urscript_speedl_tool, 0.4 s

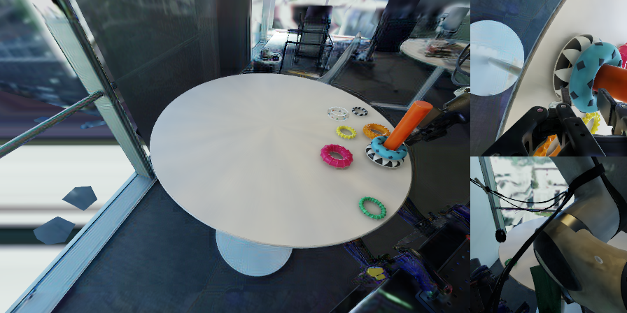R 539 400 455, -68 73 -9, -72 -68 -13, 35. Camera 462, 0 72 69, 100 0 0

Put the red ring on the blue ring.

speedl(in_tool([0.145, 0.055, 0.040, -0.01, -0.12, 0.12]), a=5)
rq_move(151)
